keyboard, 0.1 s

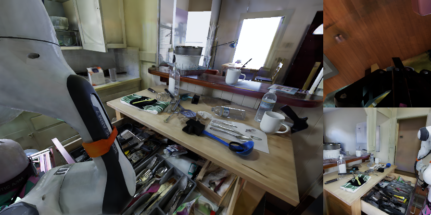R -134 539 98, 11 99 10, -40 -5 91, 0. Camera 415, 1 45 89, 100 -3 0

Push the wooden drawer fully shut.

> x1
